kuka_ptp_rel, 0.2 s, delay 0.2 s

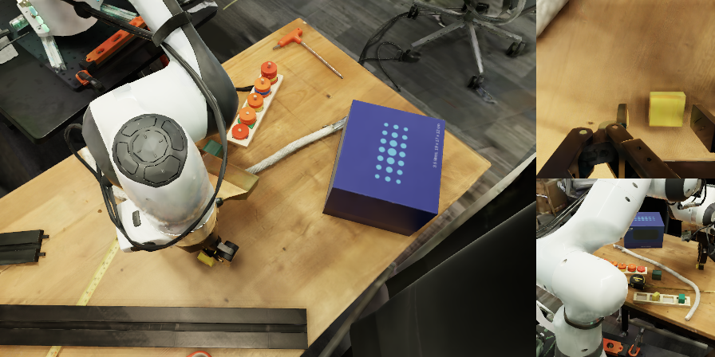R joints -16 49 -1 -85 0 134 62, 679 -200 28, -3 1 -100, 97 22 -3, 53. Camera 878 -259 644, -29 34 -89, 76 65 0

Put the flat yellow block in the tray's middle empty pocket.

PTP_REL {A1 0.05, A2 0.00, A3 -0.01, A4 -0.25, A5 -0.02, A6 0.40, A7 0.06}
GRIP(52.8)
